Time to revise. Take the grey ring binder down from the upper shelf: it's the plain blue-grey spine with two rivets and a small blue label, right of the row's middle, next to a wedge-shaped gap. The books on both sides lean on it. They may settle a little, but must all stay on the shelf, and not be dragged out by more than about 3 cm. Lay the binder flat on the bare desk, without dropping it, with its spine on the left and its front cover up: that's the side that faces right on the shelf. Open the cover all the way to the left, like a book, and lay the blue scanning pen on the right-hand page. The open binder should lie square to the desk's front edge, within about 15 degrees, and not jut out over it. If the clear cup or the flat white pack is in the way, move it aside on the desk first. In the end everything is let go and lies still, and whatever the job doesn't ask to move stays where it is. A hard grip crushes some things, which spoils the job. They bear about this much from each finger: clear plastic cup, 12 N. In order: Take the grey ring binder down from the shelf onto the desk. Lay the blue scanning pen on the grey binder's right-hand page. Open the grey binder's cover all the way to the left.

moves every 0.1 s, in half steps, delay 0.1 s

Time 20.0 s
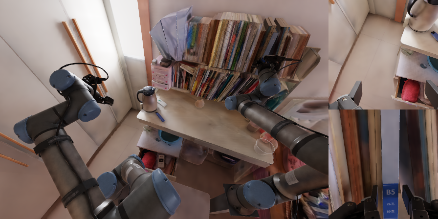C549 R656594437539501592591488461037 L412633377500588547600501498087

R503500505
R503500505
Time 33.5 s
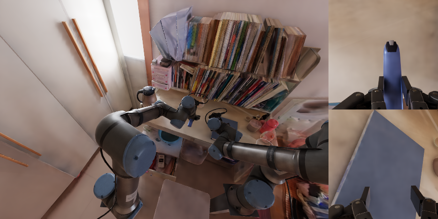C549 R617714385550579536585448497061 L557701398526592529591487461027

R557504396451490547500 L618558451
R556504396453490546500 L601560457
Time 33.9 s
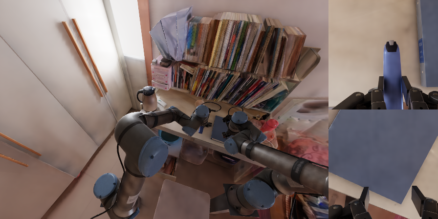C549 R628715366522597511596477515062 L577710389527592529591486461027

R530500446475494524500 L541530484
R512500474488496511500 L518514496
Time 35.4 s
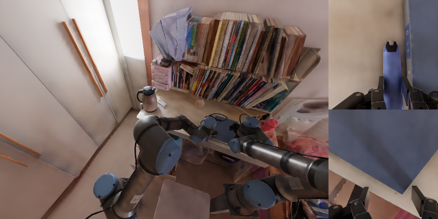C549 R635732356507600497598494521062 L590729383526592529591486461027

R500514498 L504512499
R501508498 L502506500
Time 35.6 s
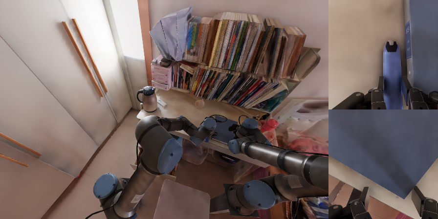C549 R635734356507600497598494521062 L591731383526592529591486461027

R501502498
hold
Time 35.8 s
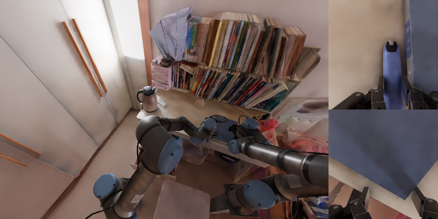C549 R636734355507600497598494521062 L591732383526592529591486461027

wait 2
R498500499 L502500500
R496500501 L504500499
R494500501 L505500497
R496500501 L503500497
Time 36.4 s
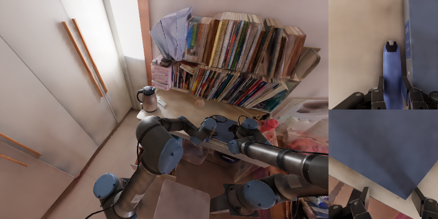C549 R635735355507600497598494521062 L591732383526592529591486461027

R494500501 L503500497
R495500503 L503500497
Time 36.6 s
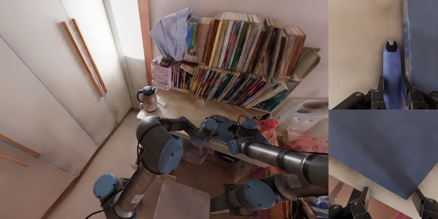C549 R635735355507600497598494521062 L592732382527592529591486461027

R493500504 L505502497
R500500500 L500500500
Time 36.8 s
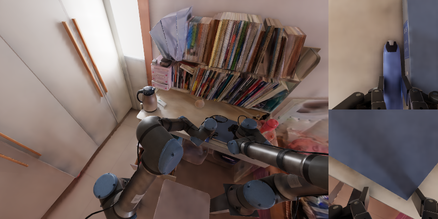C549 R635735356508600497598493520062 L592732383526592529591486461027

hold
R502500500 L498500499
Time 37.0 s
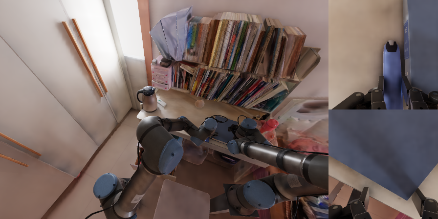C549 R635735356508600497598493520062 L592732383526592529591486461027

hold
hold
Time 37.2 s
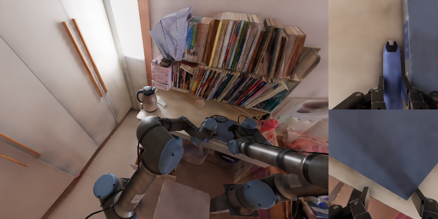C549 R635735356507600497598493521062 L592732383526592529591486461027

hold
R498500500
R496500501
R494494501
R493488504498502500500
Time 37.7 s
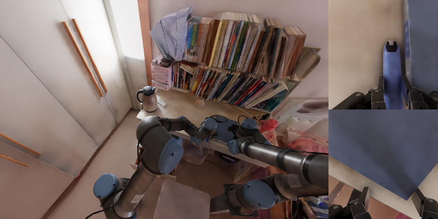C549 R635735356507600497598493521062 L592732383526592529591486461027

R495474503
R495464505501502504500
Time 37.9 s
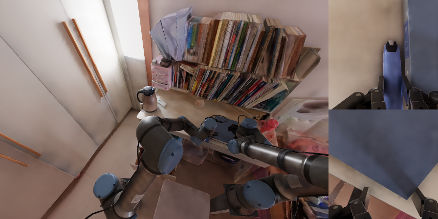C549 R634734355507600496598493520062 L592732383526592529591486461027

R491448506508500515500
R487440507512500524500
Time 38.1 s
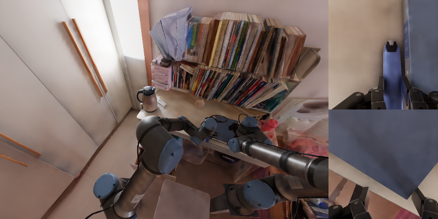C549 R634730356506600496598495520062 L592732383526592529591486461027

R483430508517500535500
R480426511518500541500
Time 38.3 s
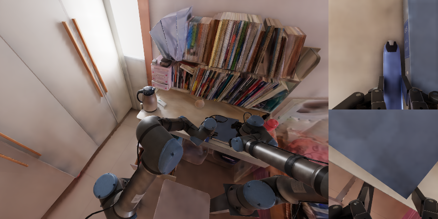C549 R633724356497600500598502519062 L591732383526592529591486461027

R477422514519502547500
R473420517517504545500
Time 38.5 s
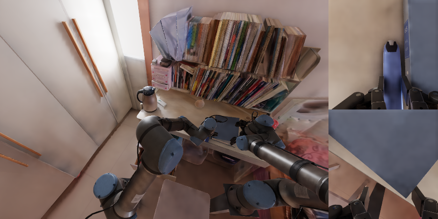C549 R631718357484599506597515520062 L591732383526592529591486461027

R470420520513506544500
R470422521507508539500
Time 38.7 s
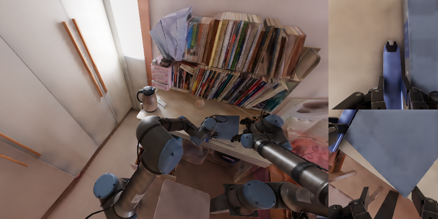C549 R629711358470595511594528519062 L592732383526592529591486461027

R474438519503506530500
R479454515501506522500
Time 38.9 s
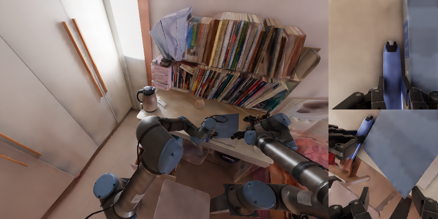C549 R626704360459590514590539518062 L592732383526592529591486461027

R490476509498502511500
R497490505
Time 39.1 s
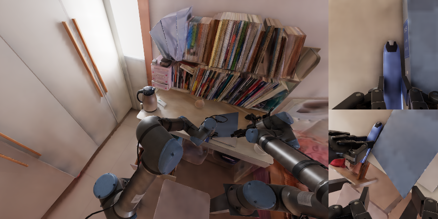C549 R624700361453587515588544517062 L592732383526592529591486461027

hold
hold
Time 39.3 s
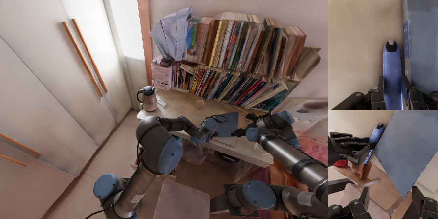C549 R624699362452587514588545516062 L592732383526592529591486461027

hold
R493492506498502499492 L497492503
R487486513495502497492 L491484504
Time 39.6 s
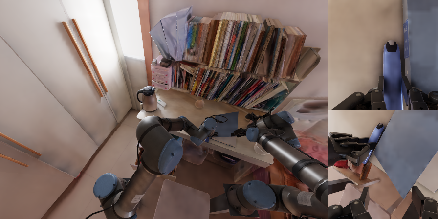C549 R624699362453587514588545516062 L592732383526592529591486461027

R486486511495502497492 L472456511
R495494505 L452434515
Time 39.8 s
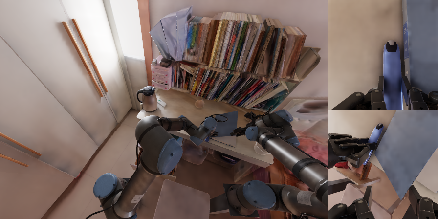C549 R623698363454588513588545515054 L591730383527592529591486461027

R485484514493504497495 L429402523
R470470530488506495495 L418388526
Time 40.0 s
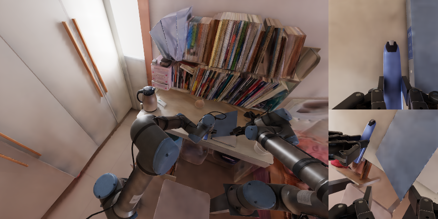C549 R622698363454588513588544514054 L588725384527592529591486461027

R448456551482508486490 L405382531
R444454560481508480494 L401386532
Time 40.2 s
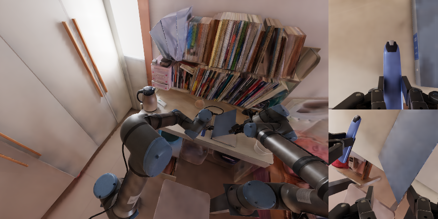C549 R619694367456589510590543510049 L578712387527592529591486461027

R428456570482508467493 L386410539502504501490
R419464575484508459500 L375430546503508503490
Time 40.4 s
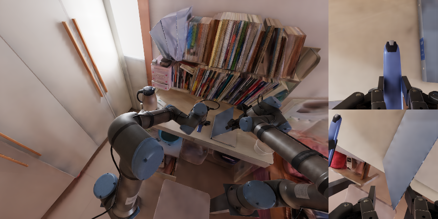C549 R615691371461592506592539506044 L571704389527592529591486461027

R404480572489504447500 L361456554503514505490
R401492567494500442500 L355464557501514506490
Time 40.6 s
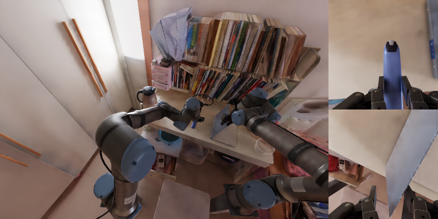C549 R607687378473596502596527502042 L560697393527592529590487458027

R397510558500498438500 L351472558503514505490
R396520556501498436500 L351472558503514505490
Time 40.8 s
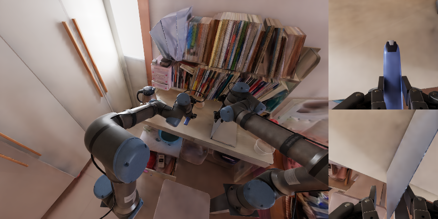C549 R596687385496600499600504502042 L544693400526592529588490453027

R399540553502500438506 L351472558503516505490
R403552552500500440506 L352472560501516506490
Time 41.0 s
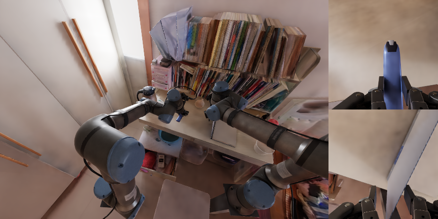C549 R587689390517599500599483502042 L530690405526592529586492449027

R412572544500500449508 L354472559501514506490
R417582540501500454500 L353472558503514505490
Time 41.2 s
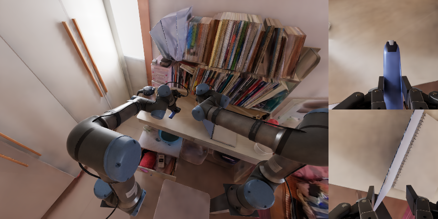C549 R578694395535594500594465502047 L517687411526592528583494444027

R432594533501500463500 L353472558503514503490
R441598528500500467500 L351472558503514503490
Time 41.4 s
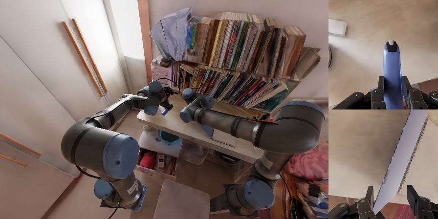C549 R571702399547588500588453502050 L503685416526593528580495441027

R457598518500500473500 L357472557501514506490
R464596515501500477500 L363472555503514505490
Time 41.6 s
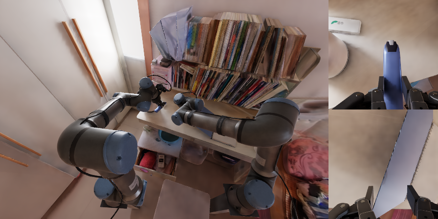C549 R566711401556583501583444502050 L490682421526593527578497437027

R477582508500500484500 L399478543503510503490
R481572505501500487500 L427486530502506501490
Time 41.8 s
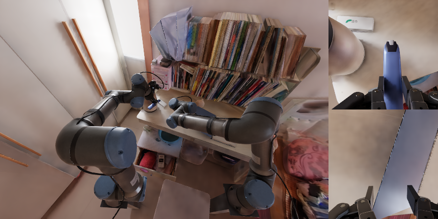C549 R563720402561579501579439502050 L478680426525593527575499434027

R480550503 L468492514
R476538504 L485498506
